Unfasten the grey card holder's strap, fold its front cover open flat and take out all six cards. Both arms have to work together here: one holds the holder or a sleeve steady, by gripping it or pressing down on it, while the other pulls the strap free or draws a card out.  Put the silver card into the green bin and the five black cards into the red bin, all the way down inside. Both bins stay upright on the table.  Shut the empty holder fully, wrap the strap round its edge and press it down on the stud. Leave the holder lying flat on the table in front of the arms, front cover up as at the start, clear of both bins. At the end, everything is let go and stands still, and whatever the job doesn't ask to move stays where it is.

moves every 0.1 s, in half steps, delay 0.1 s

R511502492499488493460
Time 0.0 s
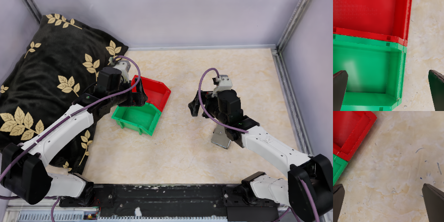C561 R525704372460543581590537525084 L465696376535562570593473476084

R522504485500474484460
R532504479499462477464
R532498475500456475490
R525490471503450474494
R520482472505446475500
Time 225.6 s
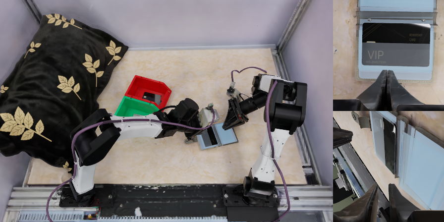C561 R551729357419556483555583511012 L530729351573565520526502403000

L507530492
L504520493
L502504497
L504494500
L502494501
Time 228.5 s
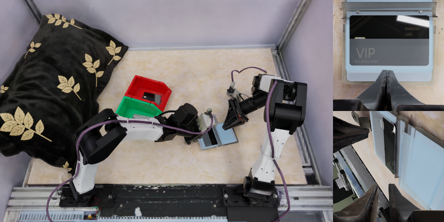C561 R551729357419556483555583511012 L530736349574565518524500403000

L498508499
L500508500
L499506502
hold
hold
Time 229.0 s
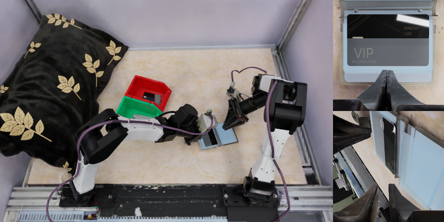C561 R551729357419556483555583511012 L530737349573566518523500403000

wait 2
R492508498 L499496502
R486516497501498498500 L499496502
R486514497 L499496502
R483516498 L503496502
R480516498499496497500 L508496502501500498500
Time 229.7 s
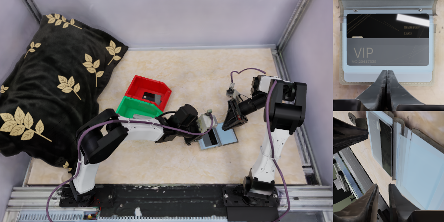C561 R550731357419556483555583512012 L530737349573566518523500403000

R480516496 L511496504
R482512495 L511496504
R485514494 L513494505
R484516496 L518494505
R482518495498498499500 L519494506
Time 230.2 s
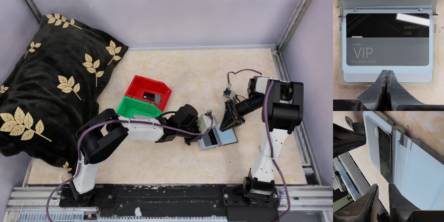C561 R548733357420557482556582513012 L530737349573566517523500403000

R481516494 L519494506502500497500
R484512496 L516496504
R489508496 L511496504
R492506498 L511494504
R493504496 L511494504
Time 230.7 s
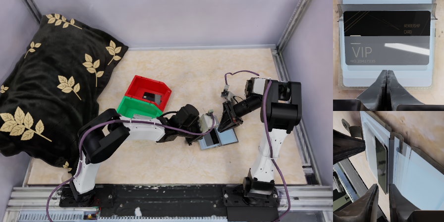C561 R547734356421558482556581514012 L531738349574565517523500403000

R493504496 L510494506
R491504495 L510494506
R493504496 L509494505
R494504494 L505496503
R497502498 L503496502
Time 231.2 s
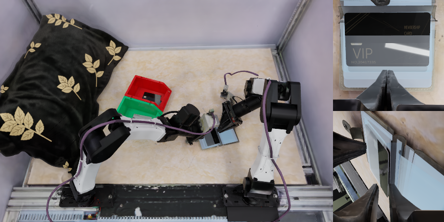C561 R546734356421558481556581514012 L532737350574565518523500403000

L503496502
L502496501
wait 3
R497504501499498502500
R495510502496498503500
R495512502
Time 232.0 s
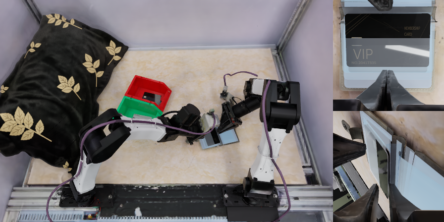C561 R545736355421557480556582512012 L532737350574565518523500403000

R494508503497496501500
R492504507
R492502510502496501500
R492502510502496501500
R496500511
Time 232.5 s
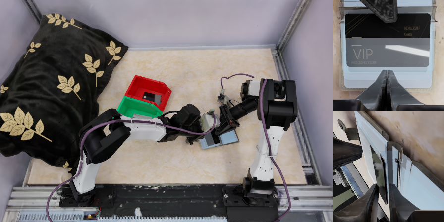C561 R544738354421556476555583510012 L532737350574565518523500403000

R499496513
R500494516507498499500
R500494516507498499500
R500494516505498498500
R500494512
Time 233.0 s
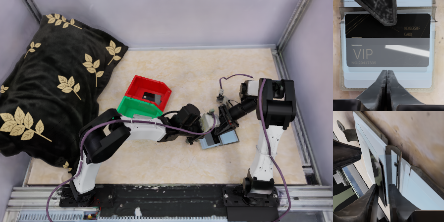C561 R543738355421556476555583511012 L532737350574565518523500403000

R502496505
hold
hold
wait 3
R499498497
hold
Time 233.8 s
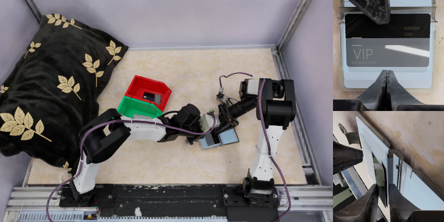C561 R543738356421556476555582512012 L532737350574565518523500403000

hold
R500500500500500500495
R500500500500500500495
R500500500500500500495
R500498500500500500495
R500498500502500501495
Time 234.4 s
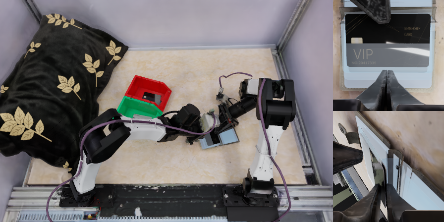C561 R543738355421557476556582512007 L533737350574565518523500403000

R500498500502500501495
R500498500502500501506
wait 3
L498506499
L496512500
L496518500
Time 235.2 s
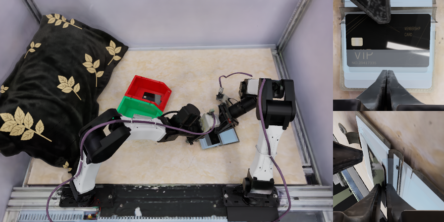C561 R543738355421557476555582512007 L533737350575564518523500403000

L494524499
L494524499
L494524499
R504498500499500502500 L494524499
R511498501499502506500 L494524499
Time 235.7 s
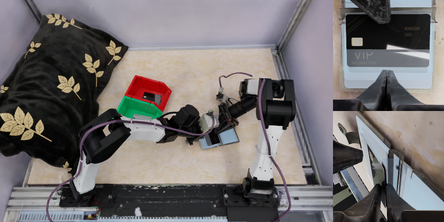C561 R543738355421557476555582512007 L533737350575563519523501403000

R517498502500502509500 L494524499
R519496503499502511500 L494524499
R519496506496504511500 L494524499
R518498508495504513500 L494522499
R511502504496504511500 L494522499
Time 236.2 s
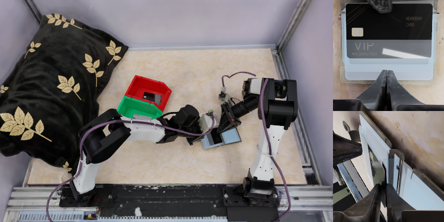C561 R546737356419554477553584514007 L532737350576563519523501403000

R506502501495504509500 L494520499
R503502502496504507500 L496512500
R501502503494504506500 L497510498
R501502503494504506500 L497510498
R501502503494504506500 L497510496
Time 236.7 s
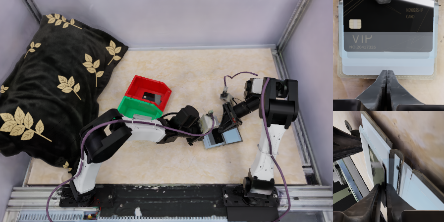C561 R547737356418553477551585514007 L532738350575563519523501403000

R501502503495504504500 L497510498
L497510496
L497508498
L497508496
L497508498
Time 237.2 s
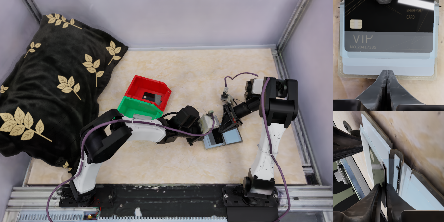C561 R547737356417551477550586512007 L532738350575563519523501403000

L497508498
L497508498
L497508498
L497508496
L497508496
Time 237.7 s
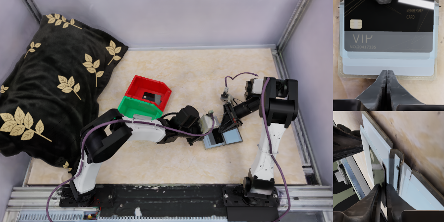C561 R547737356417551477550586511007 L533739350575563519523501403000

L497508496
L495508497
L495508497
L495508497
L495506497
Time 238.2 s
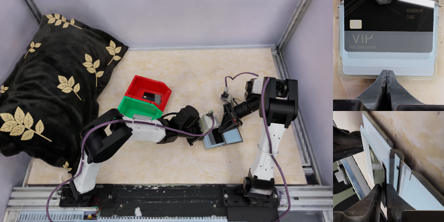C561 R547737356417551477550586511007 L533739350575563519523501403000

L495508497
L497484498
L498460499
L510450503
L520440504
L534446509
R502504497 L546454516504500493500
R503504495 L542462514505500491500
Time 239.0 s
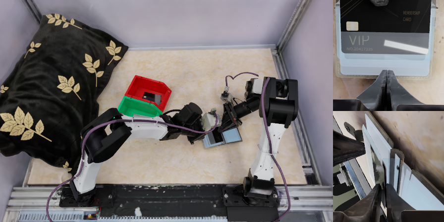C561 R547736357416550478549587511006 L534737351572568516523499403000

R503504495 L532470508505500491500
R503502495 L527472506506500490500
R503502495 L525478505506500490500
R503502495 L525486505506500490500
R501500494 L525484505506500490500
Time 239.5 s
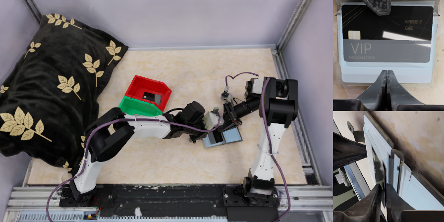C561 R547737357416551478549586512006 L535738351572568516523499403000

R501500494 L523490504506500490500
R501500494 L521496503508500490500
R501498494 L519496503507500492500
R501498494 L517502502507500492500
R501500494 L517508502507500492500
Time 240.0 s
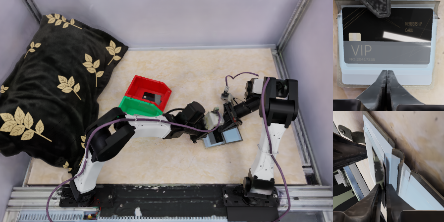C561 R547737357417551478549586512006 L535738351572567516523499403000

R499500493 L515510502507500492500
R498498495 L515508502507500492500
R498498495 L515508502506500494500
R500498496 L515508502506500494500
R500498496 L515508502506500494500
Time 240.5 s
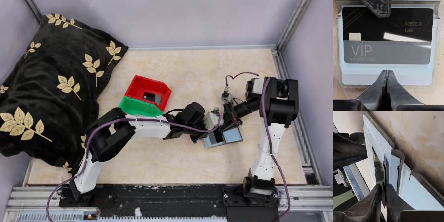C561 R547737357417551479550586512006 L536738351573566516523499403000

R500498496 L515508502506500494500
R500498496 L513508501506500494500
R500498496 L513508501506500494500
R500498496 L513508501506500494500
R500498496 L513508501506500494500
R500498496 L513508501506500494500
R500498496 L513508501505500496500
R500498496 L513508501505500496500
R499498497 L513508501505498496500
R497498496497498501490 L509510500505498496500
R499498497 L506512501505500496500
L503514499505500496500
L498516499505500496500
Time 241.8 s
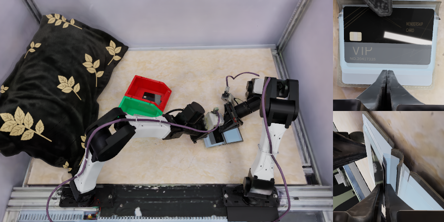C561 R548737357417551478550586511004 L536738351573566516523499403000

R497498498499500502508 L499516497
R497498498499500502508 L499516497
R497498498499500502507 L499516497
R498502503 L498516499
R497504505 L498516499
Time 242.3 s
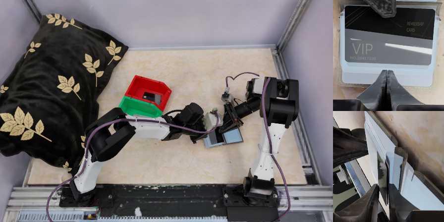C561 R548737356417551477550586510011 L536738351575564517522499403000

R497504505 L498516499
R497504505 L498516499
R497504505 L498516499
R497504505 L498516499
R499502506 L498516499
R502502508 L498516499
R503502506 L498516499
R502502505 L498516499
R502502505 L498516499
R502502505 L499516497
R501502507 L498516499
R502502505 L498516499
R502502505 L498516499
R502500505 L498516499
R502500505 L498516499
R502500505 L498516499
R502500505 L498516499
R502500505 L498516499
R502500505 L498516499
R502500505 L498516499
R502500505 L498516499
R502502505503502499500 L498516499
R503502506 L498516499
R503502506 L498516499
R503502506 L498516499
R502502505503502499495 L498516499
R503502506503502499495 L498514499
R503500504503502499495 L498516499
R501498503500502500495 L499516497
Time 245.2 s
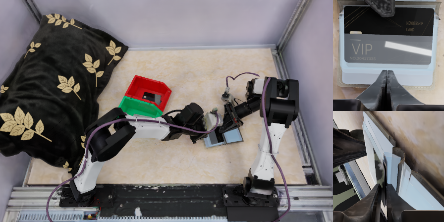C561 R548737356417551477549586511006 L536738351575564517522499403000

R501498503500502500495 L499516497
R501498503500502500495 L497516496
R501500503500502500507 L499516497
L497516498
L497516496
L497516496
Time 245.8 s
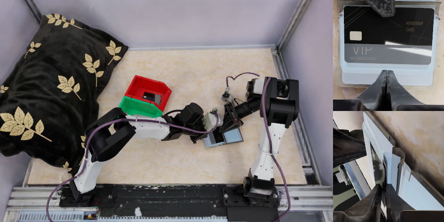C561 R548737356417551478550586510006 L536738351575564517522499403000

L497516496
L497516498
L497516498
L497516496
L497516496
L497516496
L497516496
L497516496
L497514498
R503498502500500500508 L497516498
R508498502 L497516496
R512498502 L497516496
R516498504 L497516496
R513498501 L495516497
R511498497 L491516495
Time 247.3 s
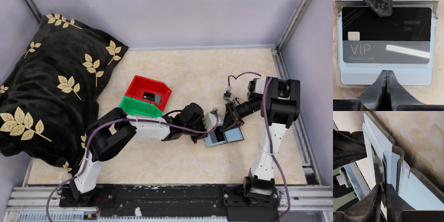C561 R549737358416550480549586511006 L537738352576562518522500403000

R509498491 L489516491499498506500
R508498490497494498500 L489516491499498506500
R506500490497494498500 L489516491499498506500
R507500488497494498500 L489516491496500507500
R507500488497494498500 L489516491496500507500
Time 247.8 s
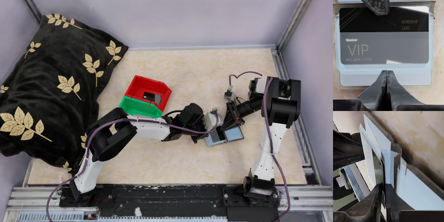C561 R549737358416550481549587511005 L537738352577561518522501403000

R504500489497496498500 L487516491496500507500
R504500489497496498500 L487516491498498508500
R504500489495496497500 L487516491498498508500
R504500489495496497500 L486516492498498508500
R504500489495498497500 L487516491496498507500
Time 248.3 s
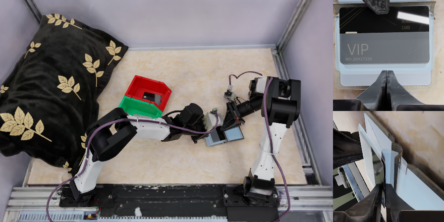C561 R550737358416550480549587512005 L537738352577561518522501403000

R503500490 L487516491496500507500
R502500492 L487516491495498509500
R501500494 L487516491497500510500
R497502496 L487516491495498509500
R497502498 L489514491496498507500
